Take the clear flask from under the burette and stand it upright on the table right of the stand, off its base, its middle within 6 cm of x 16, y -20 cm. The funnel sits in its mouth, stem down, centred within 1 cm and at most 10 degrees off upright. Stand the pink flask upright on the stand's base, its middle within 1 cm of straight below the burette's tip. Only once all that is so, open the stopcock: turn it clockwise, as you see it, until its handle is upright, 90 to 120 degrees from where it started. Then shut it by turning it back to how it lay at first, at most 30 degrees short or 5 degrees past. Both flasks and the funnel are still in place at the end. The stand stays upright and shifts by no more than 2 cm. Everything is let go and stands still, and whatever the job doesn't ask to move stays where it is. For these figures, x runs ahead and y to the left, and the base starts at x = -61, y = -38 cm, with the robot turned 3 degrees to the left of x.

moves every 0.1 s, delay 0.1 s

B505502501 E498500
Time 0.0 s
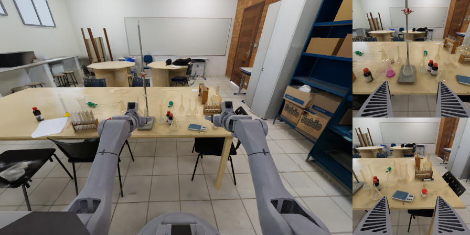C530 R562606439498541591600500502119e554591283 L448610443500543590600498500119e440591284 E500530

B509503501
B514504501
B518505500
B520506500
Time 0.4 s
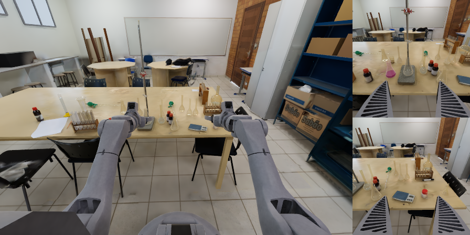C530 R562606440498541591600500502119e553591284 L448610443500543590600498500119e440591284 E500530

B521507500
B521507500
B521507500
B521507500
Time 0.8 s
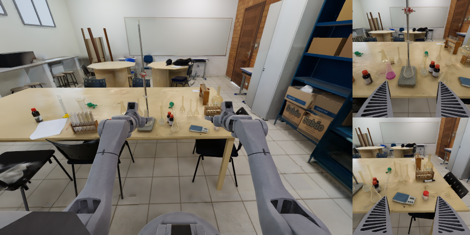C529 R558605440498541591600500502119e549590285 L445609445501543590600498500119e436590285 E500530

B520507500
B520507500
B520507500
B521507500
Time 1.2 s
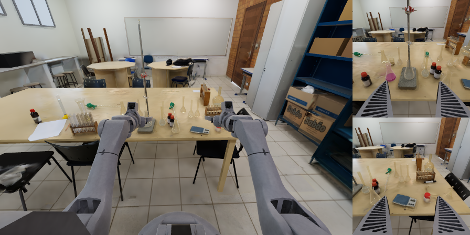C529 R558603444497541591600500503119e551588288 L444607447499543590600498501119e437588287 E500530

B521506500
B521506500
B521506500
B521507500
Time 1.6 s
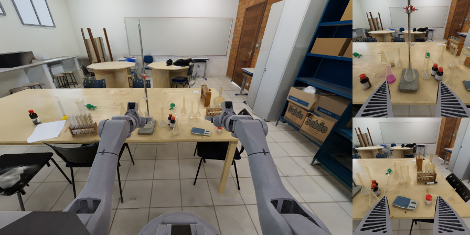C529 R559605440497541591600500503119e552590285 L445609444500543590600498501119e438590284 E500530

B521507500
B521507500
B521507500
B520507500
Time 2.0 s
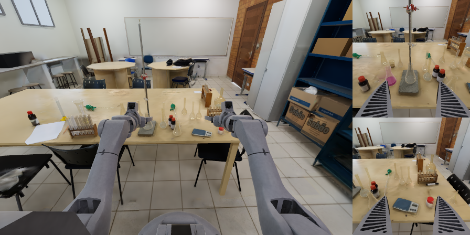C530 R559606442498541591600500502119e550591286 L445610446501543590600498500119e436591286 E500530

B520507500
B520507500
B521507500
B521507500
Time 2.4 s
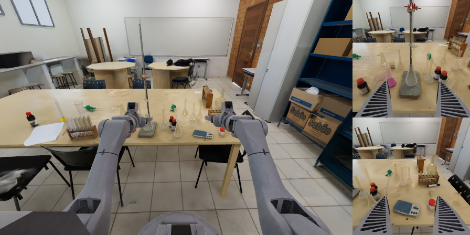C530 R560603442497541591600500503119e553588286 L446607445500543590600498501119e439588286 E500530

B521507500
B521506500
B521506500
B521506500
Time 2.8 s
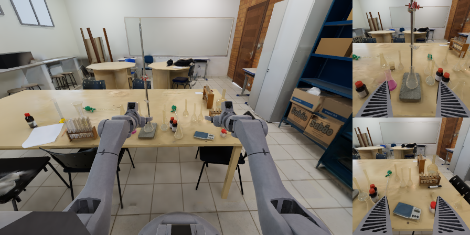C529 R559603442496541591600500505119e554588286 L445607443498543590600498503119e441588284 E500530

B521507500
B521507500
B521507500
B520507500
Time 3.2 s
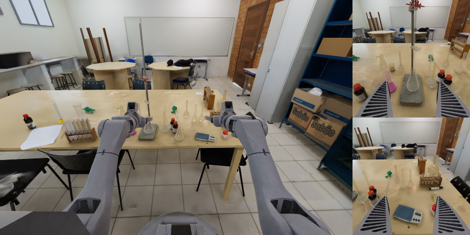C530 R562601441497541591600500503119e554586286 L448605445500543590600498501119e440586285 E500530

B520507500
B520507500
B521507500
B521507500
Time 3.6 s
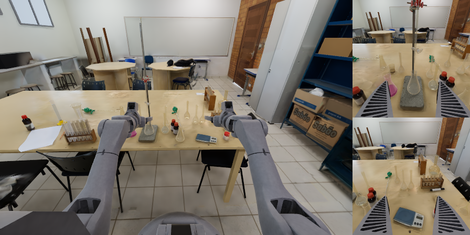C529 R559608439498541591600500502119e551593284 L446612443500543590600498500119e437593284 E500530

B521507500
B521507500
B521506500
B521506500
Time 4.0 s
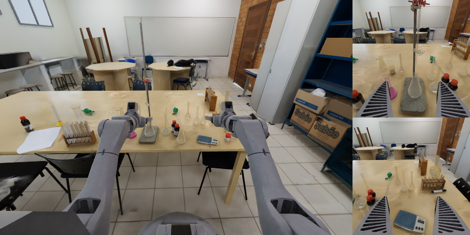C530 R558606441498541591600500502119e550591286 L444610445501543590600498500119e436591286 E500530

B521506500
B521507500
B520507500
B516506500
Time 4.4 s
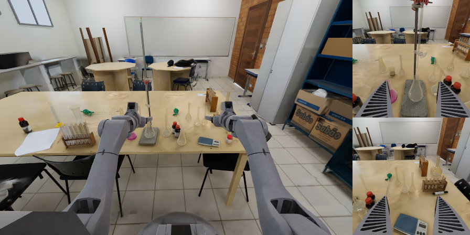C529 R560604440498541591600500503119e551589284 L446608444500543590600498501119e438589284 E500530

B511504500
B507503500
hold
hold
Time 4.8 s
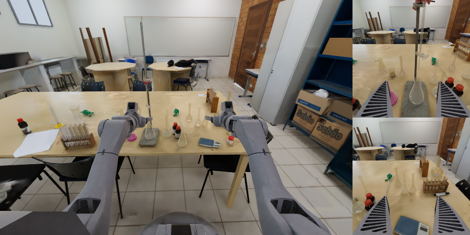C530 R557607437497541591600500503119e549592281 L443611441500543590600498501119e435592281 E500530

hold
R501500495 L501500495 B506502500
R503500490 L503500490 B511504500
R504502487 L504501487 B515505500
R504504486 L504503486 B519506500
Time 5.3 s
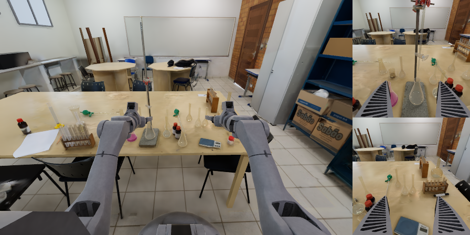C530 R557606436498540592600500503119e549593280 L443610439500542591600498501119e436593280 E500530

R504504485 L504503486 B520506500
R504505485 L504504486 B521507500
R503505485 L503504485 B521507500
R503505485 L503504485 B521507500
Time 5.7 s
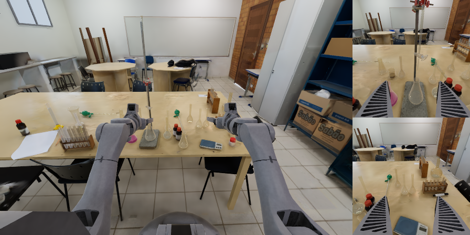C530 R561604436498540592600500502119e551594281 L447609440501542591600498500119e438594281 E500530

R504504485 L503504486 B521507500
R504504485 L504504486 B521507500
R503504486 L503503486 B521507500
R503505486 L503503485 B521507500
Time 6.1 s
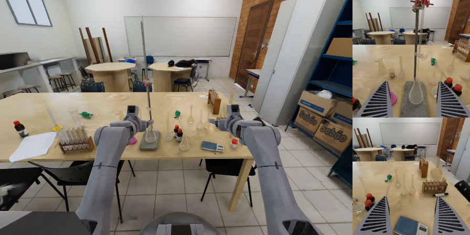C530 R562606429499540592600500501119e551597275 L448611433501542591600498499119e437597276 E500530

R503505485 L503504485 B521507500
R504505485 L504504486 B521507500
R504504485 L503504486 B521507500
R503504485 L503503486 B521507500
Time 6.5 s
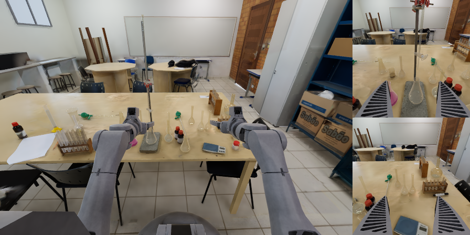C529 R564605427498540592600500503119e554597274 L451609430500542591600498501119e441597273 E500530

R503504485 L503503485 B521507500
R503505485 L504503485 B521507500
R503505485 L503504486 B521507500
R503504485 L503504486 B521506500
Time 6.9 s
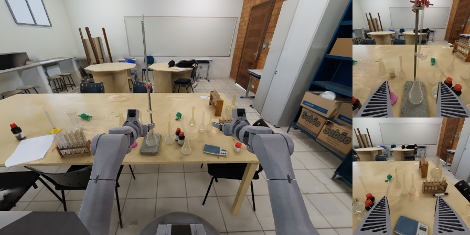C529 R566604418498540592600500502119e554598266 L452609422501542591600498500119e441598266 E500530

R504504486 L503503485 B521506500
R503504486 L503503485 B521506500
R503504485 L503504486 B521507500
R503504485 L503504486 B521507500
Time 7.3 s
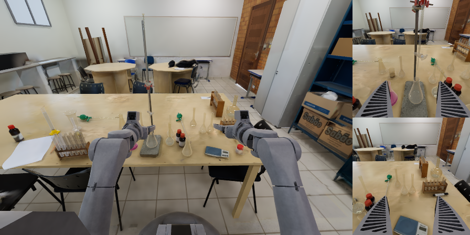C530 R568607416497540592600500503119e558602264 L454612418499542591600498501119e444602262 E500530

R503505485 L503503486 B521507500
R503505485 L503503485 B521507500
R503504485 L503503485 B521507500
R503504485 L503504485 B521507500
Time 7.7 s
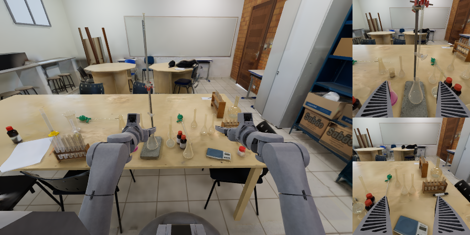C529 R569602410498540592600500502119e556598259 L455607414501542591600498500119e443598259 E500530

R503504485 L503503486 B521507500
R503504485 L503503486 B521507500
R503504485 L503503486 B521507500
R503504486 L503504485 B521507500
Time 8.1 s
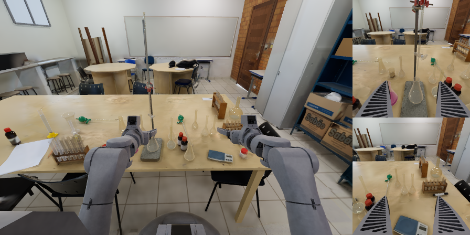C530 R572602405497540592600500503119e559598254 L458607408500542591600498501119e446598254 E500530

R503504486 L502503485 B521507500
R503504485 L502503486 B521507500
R503504485 L503503486 B521507500
R503504485 L503503485 B521507500
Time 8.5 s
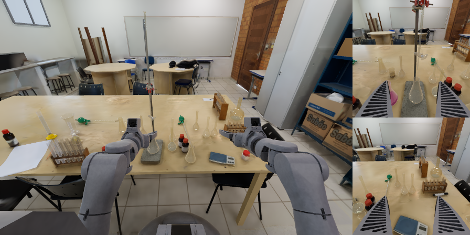C530 R571605402498540592600500502119e557601251 L458609405501543591600498500119e444601251 E500530

R502504485 L503503485 B521507500
R502504485 L503503486 B521507500
R503504485 L503503486 B521507500
R503504485 L502503486 B521506500
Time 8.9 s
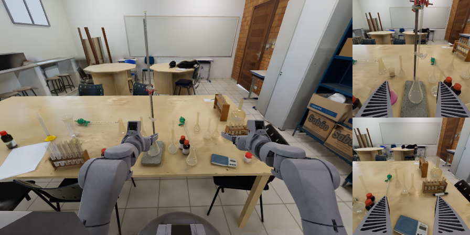C529 R575602398498540592600500503119e560598248 L461607401500543590600498501119e447598247 E500530

R503503486 L502502486 B521506500
R502502486 L502501486 B521506500
R502501486 L503501486 B521507500
R503501486 L503501487 B521507500
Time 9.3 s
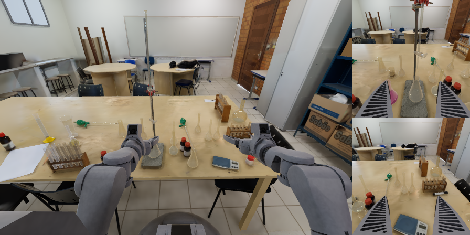C530 R574606389497540591600500503119e558602240 L460611392500543590600498501119e445602239 E500530

R503501487 L502501487 B521507500
R502501487 L502500487 B521507500
R502501487 L502500486 B521507500
R502501486 L502500487 B521507500
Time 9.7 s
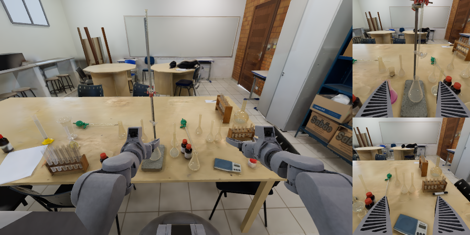C529 R576607387498540591600500503119e559602237 L462611390500543590600498501119e445602237 E500530

R502501486 L502501487 B521507500
R502500486 L502500487 B521507500
R503500487 L502500486 B521507500
R503501487 L502500486 B521507500
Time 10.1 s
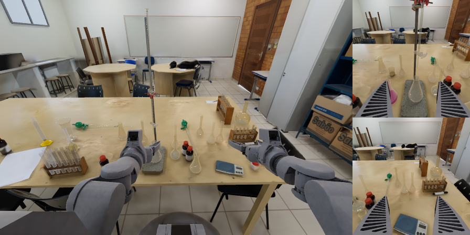C529 R577604384498540591600500503119e559598234 L463608388500543590600498501119e446598234 E500530

R502501487 L503501487 B521507500
R502501486 L503501487 B521507500
R502500486 L502500487 B521507500
R502501486 L502500486 B521507500
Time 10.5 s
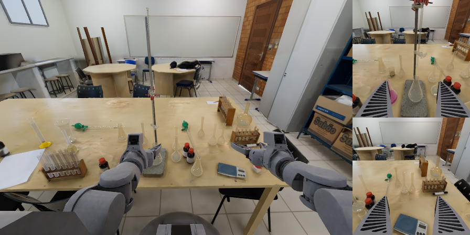C530 R579607377499540591600500502119e558600227 L465611381501543590600498500119e444600227 E500530

R502501487 L502500486 B521507500
R502501487 L502501487 B522507500
R502500486 L502501487 B522507500
R503500486 L502500487 B522507500
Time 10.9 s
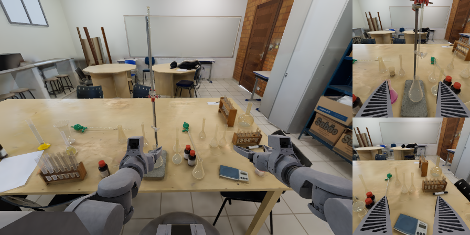C530 R583605371498540591600500503119e562596220 L469610374500543590600498500119e448597220 E500530

R503501486 L502500486 B521507500
R502501487 L502500487 B521506500
R502501487 L502501487 B521506500
R502500487 L503500487 B521506500
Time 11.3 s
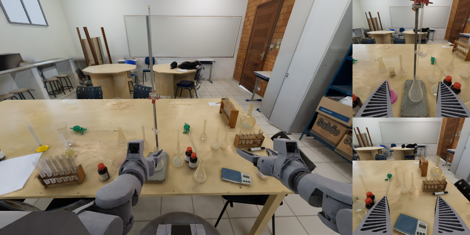C529 R582602368496540591600500504119e562591216 L468606369499543590600498502119e448591214 E500530

R502500486 L503500486 B521507500
R501500491 L501500491 B516506500
R500501496 L499501496 B511504500
B507503500
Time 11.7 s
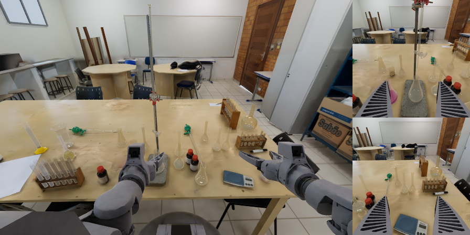C530 R584606361498541591600500502119e559593209 L470610364500543590600498500119e446593209 E500530

hold
hold
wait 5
R492501501500498500500 L494505502
R484503502501497500500 L487510504501500500500
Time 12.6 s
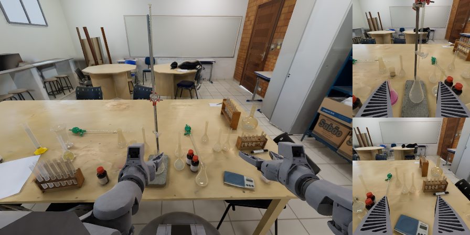C529 R579605360498541591600500503119e554592209 L465610364500543590600499501119e440592209 E500530

R465508504502493500492 L476524506502501500485
R454513505502491500492 L466534509503502500485
R445515506502489499488 L458542511504501500474
R440516507502489499492 L455545514504501499482
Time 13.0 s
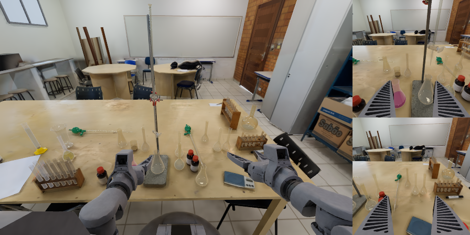C529 R563608362487537592599501514108e554591206 L452619368500539592600499500098e435590205 E500530

R438516508502488499487 L461542518504500499475
R439515508502488500492 L468534523505499500485
R439513510503488500488 L481522523504499500488
R437513511504488500493 L489513520
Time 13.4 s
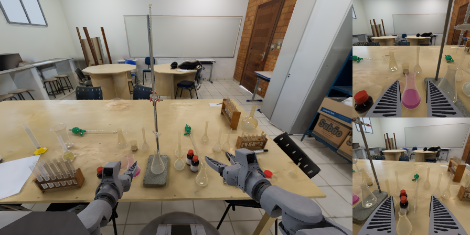C529 R537615364471535589595501530091e556591206 L437634374499534594600499501066e430590207 E500530

R437513511503488500489 L496504512
R438513512503489500493 L499500505
R438512513503489500490 L500499502
R438513514503490500494
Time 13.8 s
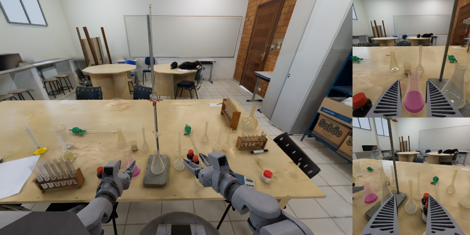C529 R511621367457531584589501546076e557594212 L435636378499533594600499501064e430592211 E500530

R439512515503490500490
R440512516503491500494
R449510518503493500494
R457508519502494500500
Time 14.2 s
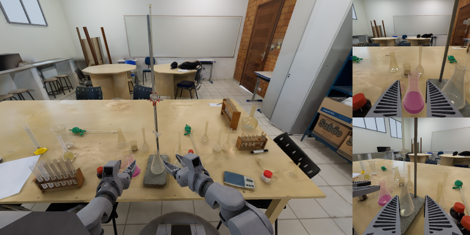C529 R487627371445529578582500558064e554598223 L435636379499533595600499501064e430592211 E500530

R474504517502497500500
R486501514
R494500507
R498499504
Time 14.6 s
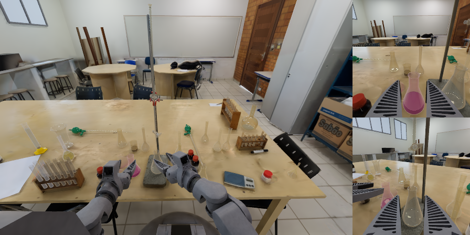C529 R477629376442527576579500561061e551599230 L435636379499533595600499501064e430592211 E500530

R499499502
hold
hold
hold
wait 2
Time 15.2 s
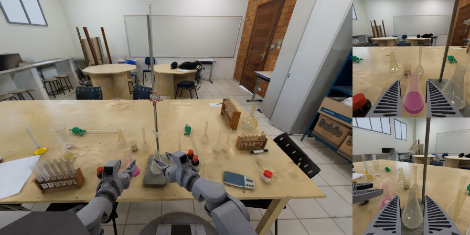C529 R477629376442527577580499561061e550599231 L435636379499533595600499501064e430592212 E500530

hold
R497502504 L501502504
R495503508 L501504509
R490505516 L501507517
R486506521 L502509524
R485505522500500500494 L503507525502501500494
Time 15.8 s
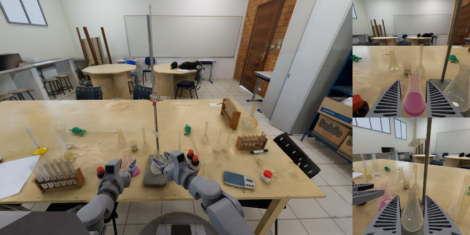C529 R474631380442527577580499561061e548600235 L435639383499533594600499501064e430594216 E500530

R487504521500500500494 L503504523502501500494
R491502514501500500492 L503501516501500500492
R495500509 L503498510501500500495
R498500504500500500488 L502499504501500500488
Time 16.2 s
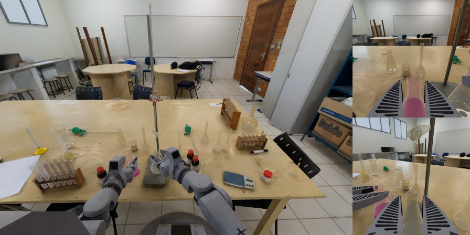C529 R469633387442527577579499561051e545599242 L435642390500532595600498501055e430596223 E500530

R499499501500500500488 L501499502501500500488
R500500500500500500488 L502497501501500500488
R500500500500500500488 L502497501501500500488
R500500500500500500488 L502497501501500500488
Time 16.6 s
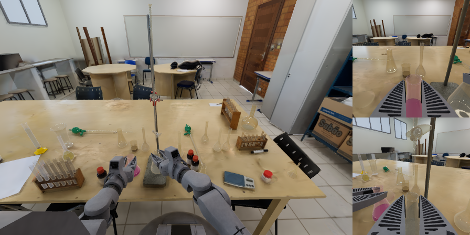C529 R469633388442527577579499561033e545599243 L435642391500532595600498501037e430597224 E500530

R500500500500500500488 L502497501501500500488
R500500500500500500494 L501497501500500500494
R500500500500500500494 L500498500500500500494
R500500500500500500494 L500499500500500500494
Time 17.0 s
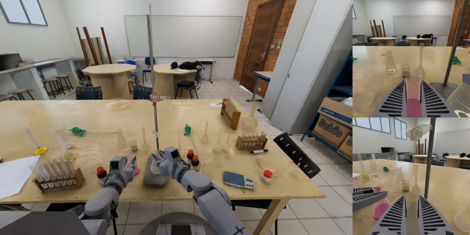C529 R469633388442527577579499561031e545599243 L435641391500532595600498501036e430597224 E500530

R500500500500500500504 L500500500500500500504
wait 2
R502498499 L501497500500501500500
R504496498 L503494500
R516494493500504500500 L513486499500506500500
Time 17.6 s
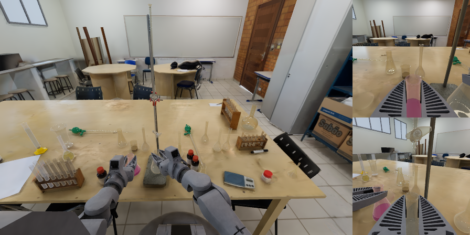C529 R469632388442526577579499561031e545599242 L436640391500531595600498501036e429596224 E500530

R526495487499507500500 L522481498500510500500
R539499480499509500500 L535482499500514500500
R548501475499509500500 L545485499499516500500
R551507471499508499500 L553492501499517500500
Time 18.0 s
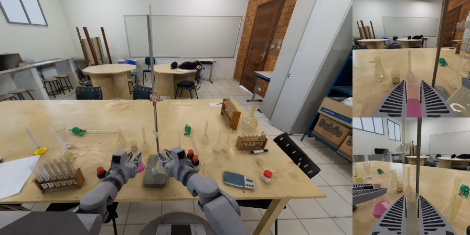C529 R480629383449526582585499553031e547599233 L447634391514531594599498486036e425596224 E500530

R550511470499507499500 L555496503500517500500
R541515475499507500500 L546505504500515500500
R532518479499508501500 L537508504500513500500
R519516486499507501500 L522508503501508500500
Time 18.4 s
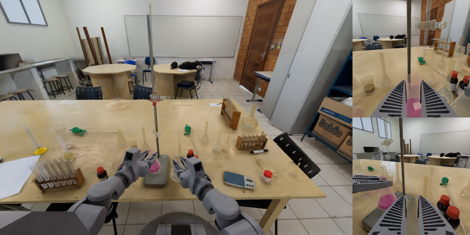C529 R498633374459527587590498543031e551597220 L467634392534532588593498464036e421595230 E500530

R511515491499505500500 L511507503501505500500
R504508496 L505506501
R500504497 L502502501
R499501498
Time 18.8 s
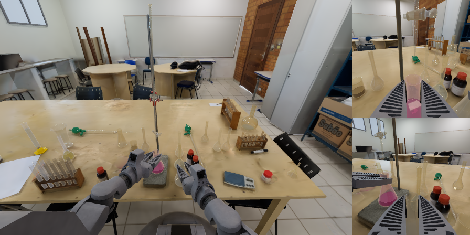C529 R502637372464528589593499538031e550595216 L472637393540532586591499459036e419595233 E500530

hold
L502499500
L502499500
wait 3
R500501500500500500532 L500500499500500499526
R500501500500500500532 L500500499500500500526
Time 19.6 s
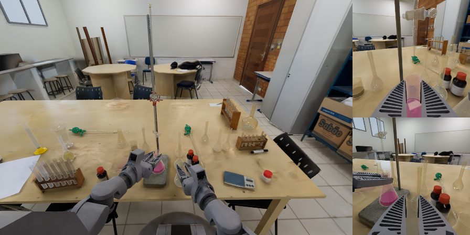C529 R502638371464527589593499538036e550595216 L472637393540531586591499458040e419595234 E500530

R500500500500500500522 L499501500500500500518
R500499500500500500505 L499502500
hold
hold
